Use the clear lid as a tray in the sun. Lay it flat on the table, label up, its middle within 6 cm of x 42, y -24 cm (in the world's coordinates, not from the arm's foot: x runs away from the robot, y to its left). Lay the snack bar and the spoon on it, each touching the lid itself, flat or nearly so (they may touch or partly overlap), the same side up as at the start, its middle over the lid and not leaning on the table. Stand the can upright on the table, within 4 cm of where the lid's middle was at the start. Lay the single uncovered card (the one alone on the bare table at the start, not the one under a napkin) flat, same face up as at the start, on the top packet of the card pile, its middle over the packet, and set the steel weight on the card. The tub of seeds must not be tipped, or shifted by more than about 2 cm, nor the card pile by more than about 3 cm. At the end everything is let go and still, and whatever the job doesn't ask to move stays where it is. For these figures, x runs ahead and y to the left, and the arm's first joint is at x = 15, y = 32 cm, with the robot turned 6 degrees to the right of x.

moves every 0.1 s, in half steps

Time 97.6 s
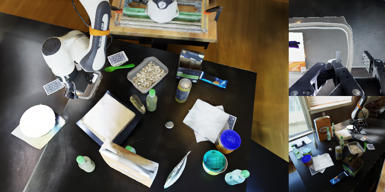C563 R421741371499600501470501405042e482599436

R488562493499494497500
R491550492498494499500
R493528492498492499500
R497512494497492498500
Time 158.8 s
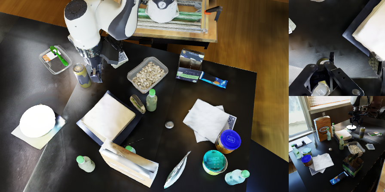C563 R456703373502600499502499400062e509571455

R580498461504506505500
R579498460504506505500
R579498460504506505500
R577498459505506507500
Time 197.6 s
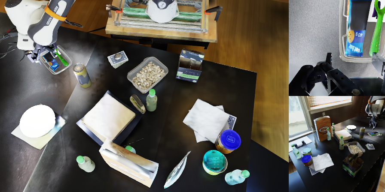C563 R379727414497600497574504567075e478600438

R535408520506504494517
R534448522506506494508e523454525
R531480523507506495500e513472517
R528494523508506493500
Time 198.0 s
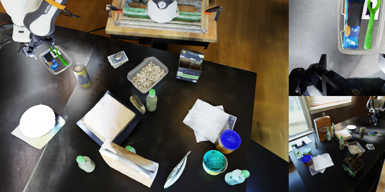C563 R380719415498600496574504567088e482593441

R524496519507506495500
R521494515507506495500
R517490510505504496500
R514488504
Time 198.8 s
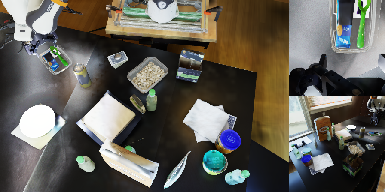C563 R383718417500600499575501566088e482591442

R497504501
R497504501
R496504500
R496504500
R496504500
R496504500
R496504500
R496504500
R496504500
R496502500
R497502498
R495500497
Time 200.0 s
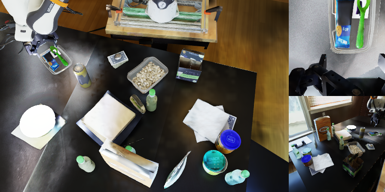C563 R384718417500600500575500566088e482592442

R495500497
R495500497
R495500497
R497500498
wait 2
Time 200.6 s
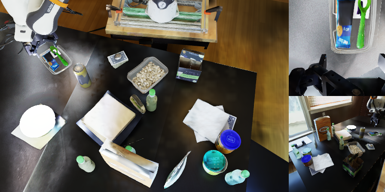C563 R383718417500600500575500566088e482592442

done
